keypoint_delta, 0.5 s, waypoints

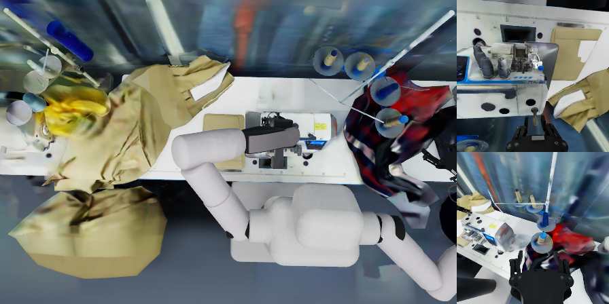R 684 978 163, -29 58 76, 94 2 34, 70. L 160 1144 310, -5 89 45, -100 -4 -5, 30. Camera 1416, 0 99 15, 100 0 0

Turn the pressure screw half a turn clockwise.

L499501501518500502484498501
